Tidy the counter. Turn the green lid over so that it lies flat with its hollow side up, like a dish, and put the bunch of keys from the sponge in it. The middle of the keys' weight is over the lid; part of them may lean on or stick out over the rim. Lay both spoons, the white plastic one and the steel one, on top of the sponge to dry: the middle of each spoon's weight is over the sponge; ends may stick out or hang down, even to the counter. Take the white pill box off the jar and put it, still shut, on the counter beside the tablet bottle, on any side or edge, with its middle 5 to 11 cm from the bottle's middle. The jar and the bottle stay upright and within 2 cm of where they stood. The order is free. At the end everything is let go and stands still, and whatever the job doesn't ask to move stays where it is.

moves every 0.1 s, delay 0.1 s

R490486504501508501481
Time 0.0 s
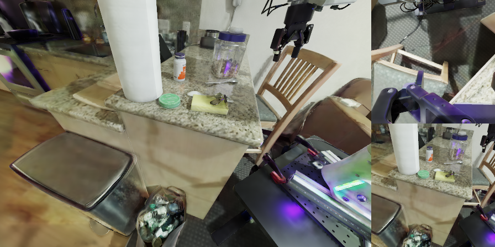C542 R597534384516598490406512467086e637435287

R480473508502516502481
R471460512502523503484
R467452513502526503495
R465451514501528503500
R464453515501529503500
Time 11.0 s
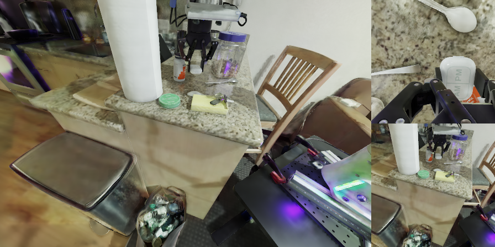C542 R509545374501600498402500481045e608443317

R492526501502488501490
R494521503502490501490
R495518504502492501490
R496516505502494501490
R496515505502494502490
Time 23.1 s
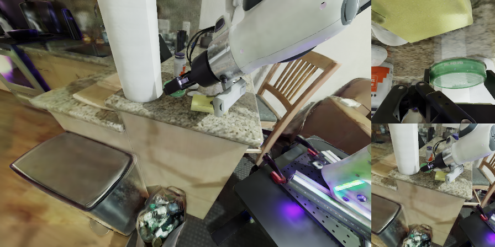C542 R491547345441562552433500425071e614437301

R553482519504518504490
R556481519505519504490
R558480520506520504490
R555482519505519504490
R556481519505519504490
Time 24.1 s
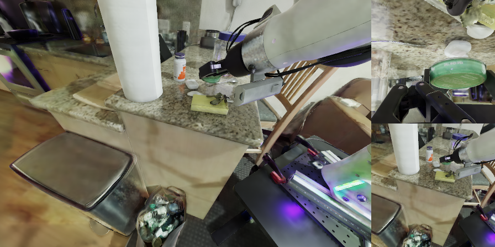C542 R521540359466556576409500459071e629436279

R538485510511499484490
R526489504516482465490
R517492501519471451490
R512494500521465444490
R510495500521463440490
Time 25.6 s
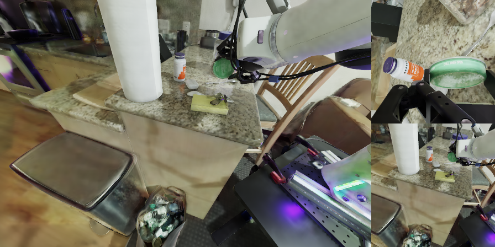C542 R531536362474552581576563484071e636436275

R506500499522458432490
R518506505516475451490
R530513510511491470490
R533515511506503486490
R537518513504509494490
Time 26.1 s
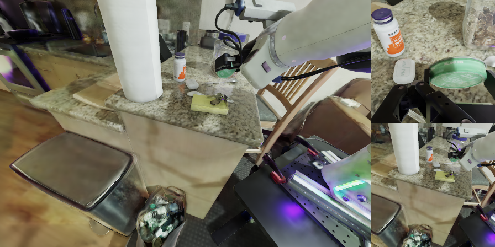C542 R535538364479551583597504523071e636436275

R537517513504512498490
R536516513504513501490
R529519510503512503490
R522519507502509504490
R516519505502507504490
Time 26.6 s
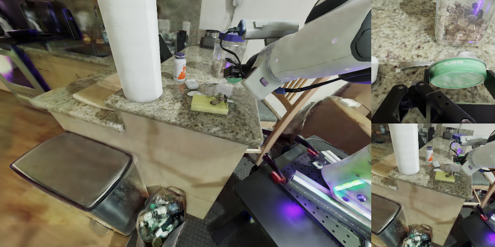C542 R547544368492549587599497511071e634436277

R512516505502506504490
R509513505502505504490
R507511505502504504490
R506508505503503504490
R504508504503502504490
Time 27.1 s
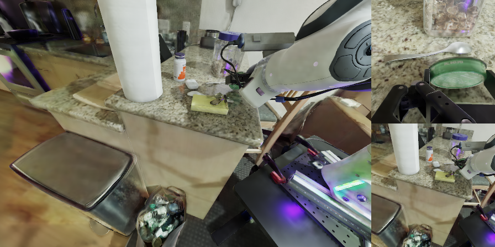C542 R551550369497549587600496506071e631435281

R502508503502502504490
R501508503502502504490
R501508502501502504515
R501508502501501504515
R501508502500501504515
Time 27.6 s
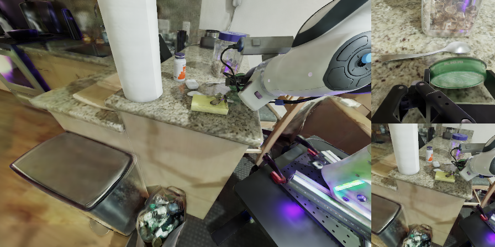C542 R551551370497547588600496505074e629435283

R501506502500501504509
R501502503501501505500
R500499503501501505500
R500499502501501504500
hold
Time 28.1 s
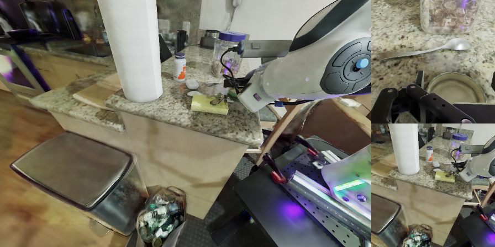C542 R552553370497547588600498504086e628435284

hold
hold
hold
hold
hold
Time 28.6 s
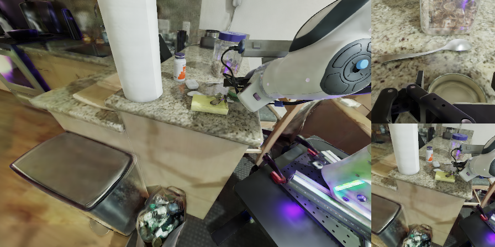C542 R552553370497547588600500504086e628435284

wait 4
R497481495494500500462
R495462490488501500462
R490458481481502499465
R483458473478501500475
R480469464476499501485
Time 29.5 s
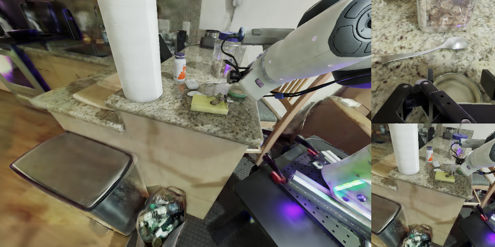C542 R551548368501558581600500499059e633436279

R479482460474499500495
R479490459472499500500
R479494460472499499500
R480495461472500498500
R481495460471500498500
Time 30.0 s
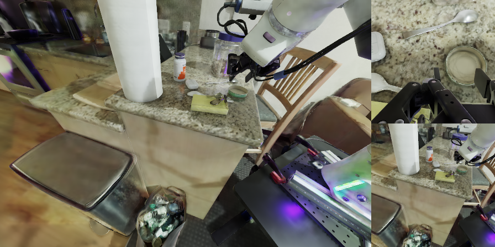C542 R544542354500580560600503497048e642436277

R480496459470500498500
R478497458470500498500
R479498460471500498500
R480499464474499498500
R482499468477498498500
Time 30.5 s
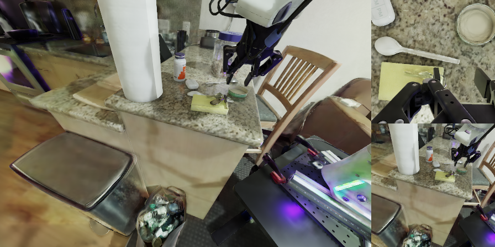C542 R538540341499595531600503492048e643435283

R487500476483498498500
R489499479485497498500
R491499480487497498500
R491498480487497498500
R492497480488497498500
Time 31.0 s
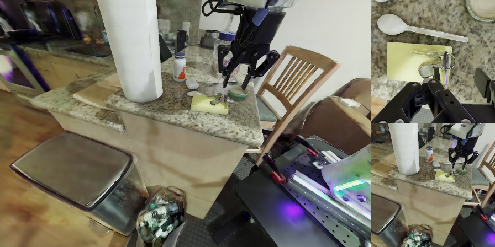C542 R534540335499599515600502491048e640435286

R492497481488497498500
R492497481488497499500
R492497482488497499500
R493498484490497499500
R494498487492496499500
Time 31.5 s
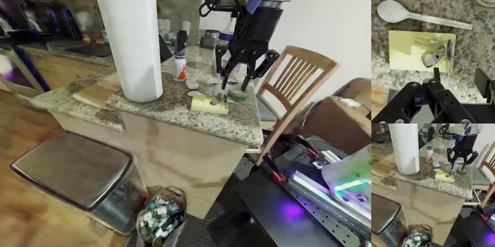C542 R532540332499600507599502489048e639435288

R496498489493496499500
R497498489494496498500
R497497490494496498500
R497497490494496499500
R496498492496497499500
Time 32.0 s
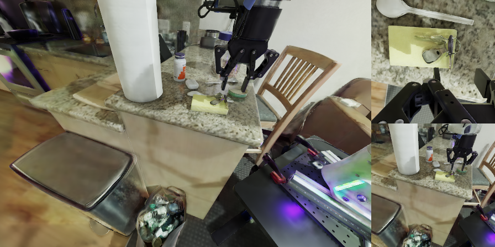C542 R532540330499600503600501490048e638434289

R498499495497498499500
R499500498
hold
hold
hold
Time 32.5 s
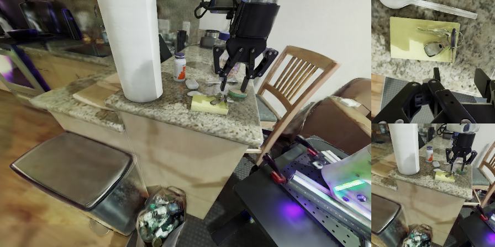C542 R531539328500600499600499493048e637434290

hold
hold
R501511500501500501471
R501520500501499501471
R501526500501499501474
R500529501501498501484
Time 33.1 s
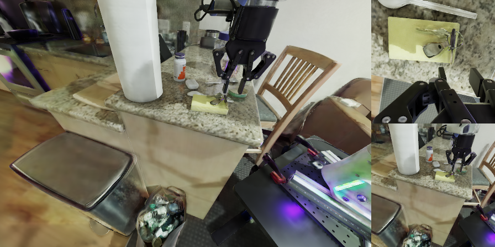C542 R531541328501600499600499493030e636434290

R499525501501499502494
R499521502
R499517502
R499515502501499502500
R499513501502499502500
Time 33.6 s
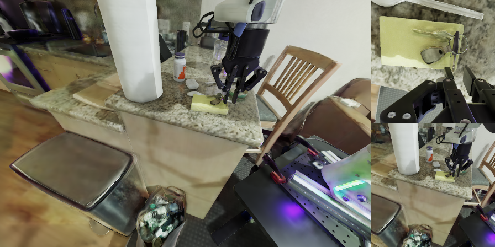C542 R532549328502600499600498494019e633434292

R499513502502499502500
R499513502502499503500
R499511502502499503500
R500510501502499502500
R500507501502499502500
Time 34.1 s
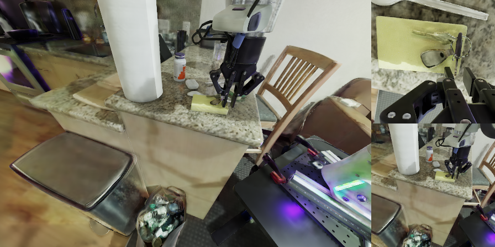C542 R531552329502600498600498494019e631434292

R499506501502499502500
R499505501502499503500
R499504502502499503500
R499504501502499503500
R500504501
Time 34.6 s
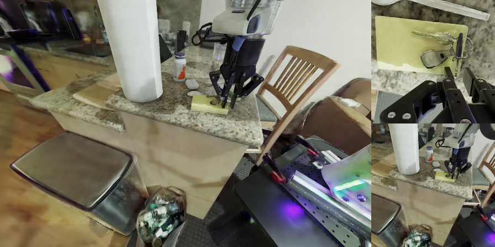C542 R531552329502600498600498495019e631434293

R501504501
R501502500
hold
R501498500
R501498500
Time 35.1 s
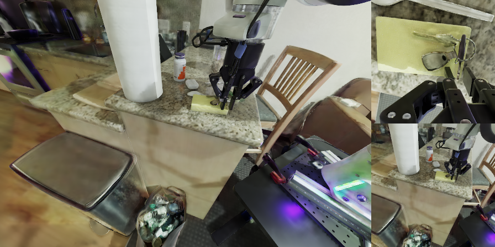C542 R531554329500600499600500495019e631434293

R502498500
R502498501
R502499501
hold
hold
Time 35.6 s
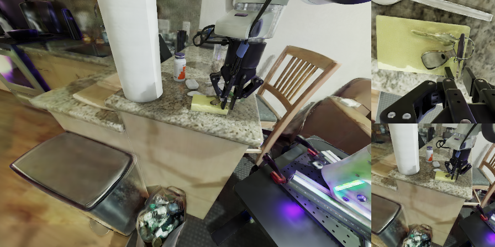C542 R531553329499600500600501495019e632434292

hold
hold
R500500501500500499481
R500500501500500499481
R500500501500501499484
R500500500500501499494
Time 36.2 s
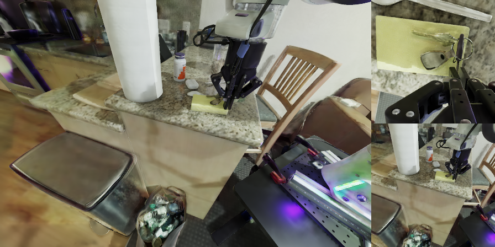C542 R531553329499600500600501496005e632434292

hold
hold
hold
hold
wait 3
R499484501
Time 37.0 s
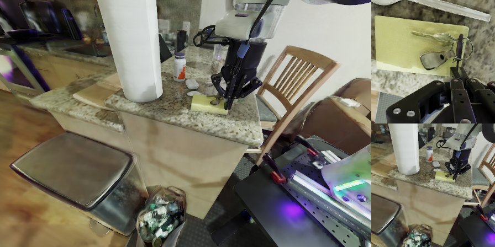C542 R532553329500600500600500495004e632434292

R499468501
R498454501
R499445501
R500458500
R501474499
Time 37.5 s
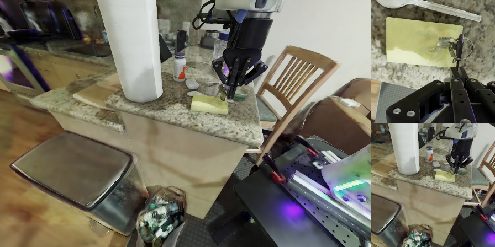C542 R531542329501600500600499495004e635434291

R502489499
R501498499
hold
hold
R502500505498507503497
R504501510497514506497
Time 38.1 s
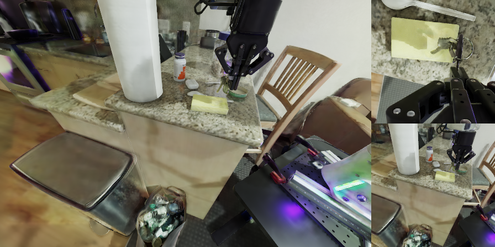C542 R531538329501600501600499494004e638434289

R505501514496520509497
R505502515496524511497
R506502515497525512497
R506502514498526513497
R506502514498526513497
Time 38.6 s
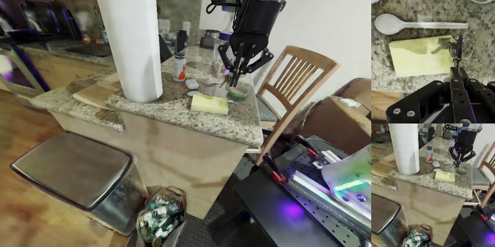C542 R533538335494600498595505470004e640435288

R506501513499526513497
R506501514500526513497
R506501514500526513497
R506501515501526513497
R507501515501526512497
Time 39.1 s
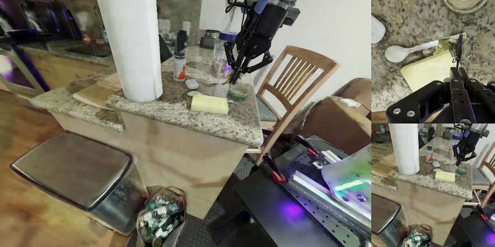C542 R535539341481598501579516441004e645435285

R507501515502526512497
R507501515503526512497
R507500515504526512497
R507500515505526511497
R508500515505526511497
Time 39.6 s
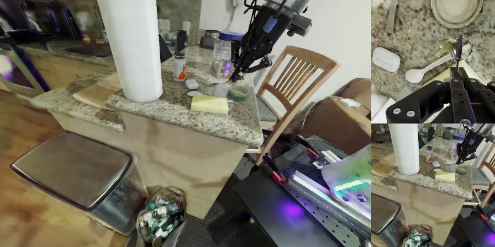C542 R537540348472595511555525420004e648436281

R508500516506526511497
R509500517506526510497
R509500518507526510497
R509499518508526509497
R510499519508526508497
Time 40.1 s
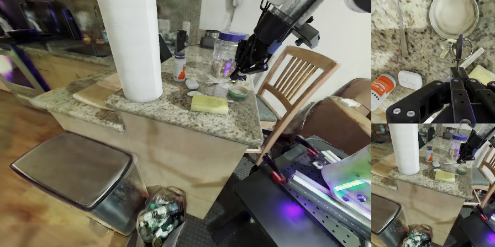C542 R539540354468591526523534409004e647438274

R510499519509526507497
R510498520509526507497
R510498520510526507497
R510498520510525507497
R510504519511525506497
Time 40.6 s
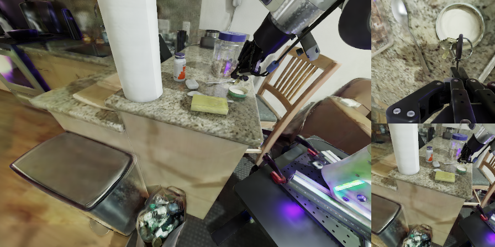C542 R541541360474587543490542410004e640440265

R509510519511525505497
R507515514509519504497
R505516510507512503497
R503513507505507503497
R501508505504504503497
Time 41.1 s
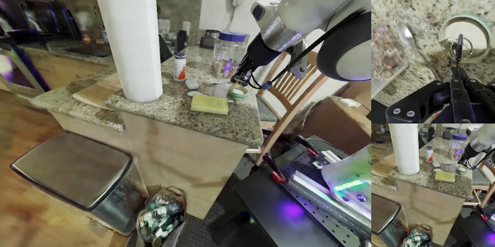C542 R544547364484582555467548419004e628443257

R499506502504501503497
R498505500503500502497
R499505498503499502497
R498503498502499502497
R498503498502499502497
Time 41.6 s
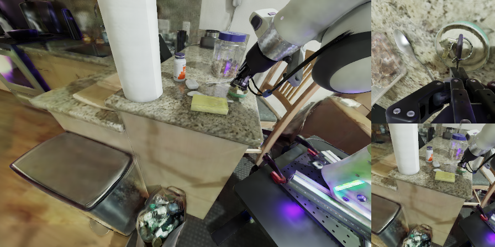C542 R545551364486581557464549421004e625444256

R498503498502499502497
R498502499502499502515
R498501500502499503515
R498499501502499503513
R498499502502499502500
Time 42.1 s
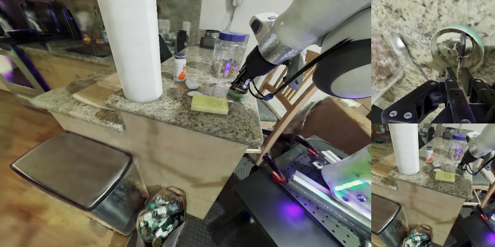C542 R545552363486581557464549421016e625444256

R497498502502499502500
R497498502502499502500
R498498501
hold
hold
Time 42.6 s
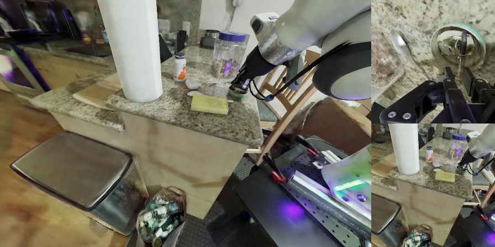C542 R545552363484580558464549421018e624444256

hold
hold
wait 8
R501490489493499498507
R503479479487497495507
R500478473480496493505
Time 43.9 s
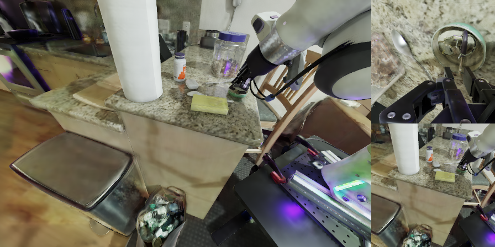C542 R545551363484581557463549421022e626444256

R494481470476494492500
R490490472473494491500
R489498474472494491500
R489504481477494493500
R487507482477495494500
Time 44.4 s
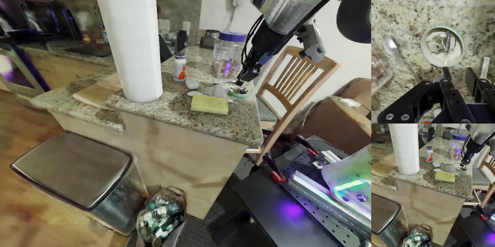C542 R546543355491592537468533411025e637441262

R488508483478495495500
R487506481477495495500
R487505482478496495500
R487504482478496496500
R487504482478496496500
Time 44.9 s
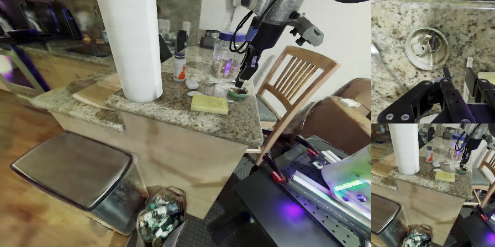C542 R544544351497598519471517406025e635438270

R488504483480496497500
R490504486484496498500
R491504489488496499500
R493503490491496499500
R494502490492496500500
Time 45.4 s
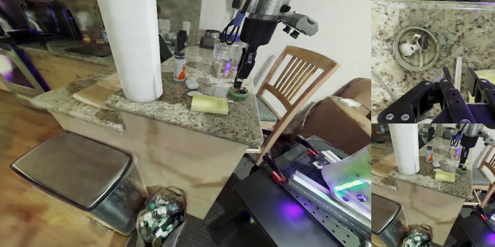C542 R542545349500600507471506405025e632436277

R495502490493496500500
R495502493494497500500
R497502496496498500500
R498501499
hold
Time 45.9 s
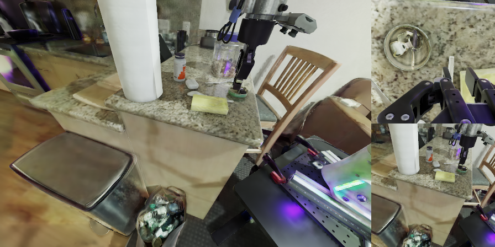C542 R541545347500600501474501403025e631435280

hold
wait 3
R501514500
R501529500
R501535500
R500537501
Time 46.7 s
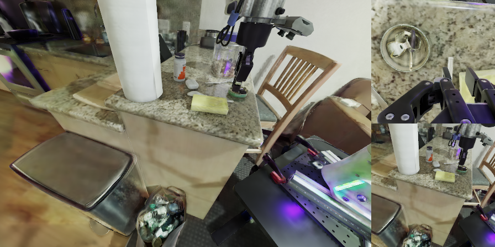C542 R541548347501600499475499403025e630435282

R500533502
R499525503
R500519503503501501500
R500514504503501501500
R500511504504501500500
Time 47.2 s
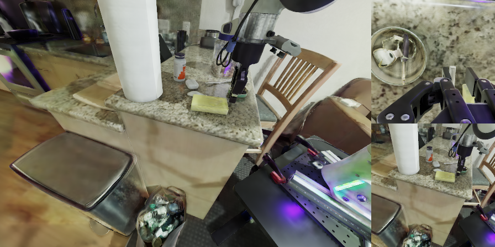C542 R541557346500600497475497403025e627435287

R500509504504501500500
R500508504504501500500
R501508504504501500500
R501507505504501500500
R501507505504501500475
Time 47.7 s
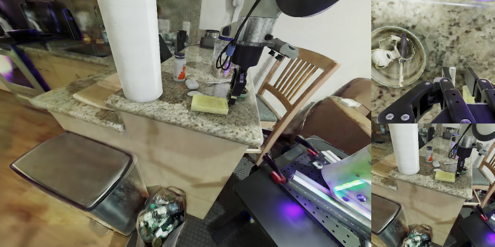C542 R541558346500600496475496403025e626435288

R501506505504501500475
R502506505504501500479
R502505504504502500489
R503505502503502500492
R504505501501501500492
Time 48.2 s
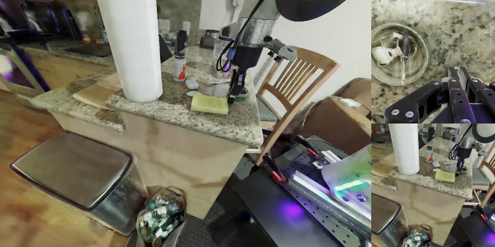C542 R540559347500600499475499403008e626435288

R504505501501501500492
R504505501
R505505500
R505505500
R505505500
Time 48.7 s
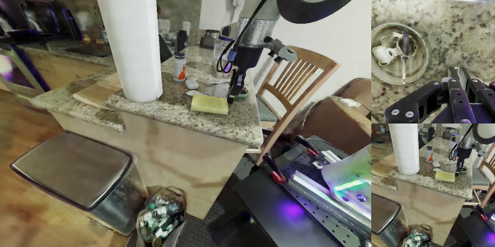C542 R540559347499600501474500403008e626435287

R505481500
R505458500
R505458500
R503462499
R501474497
